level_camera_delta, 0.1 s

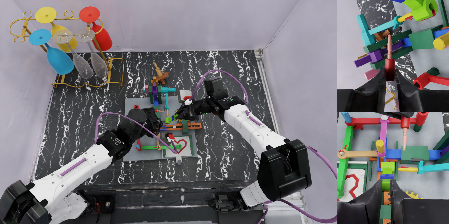R 46 698 259, -91 40 -7, -7 1 100, 12. L -54 684 270, 54 59 60, -30 80 -52, 13. Camera 839, 1 93 37, 100 -1 0

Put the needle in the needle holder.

R500500500500500500488 L508492517514502499487
